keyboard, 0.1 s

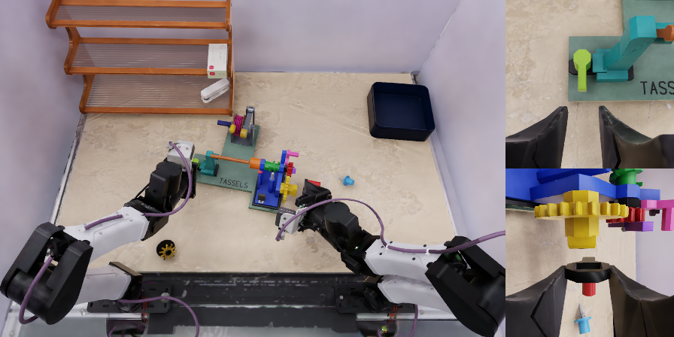R 151 883 415, -52 36 77, 11 -87 48, 40. L -168 893 467, 18 50 84, 98 -1 -21, 32. Camera 966, 1 88 48, 100 -1 0

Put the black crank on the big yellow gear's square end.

R> a3 x40
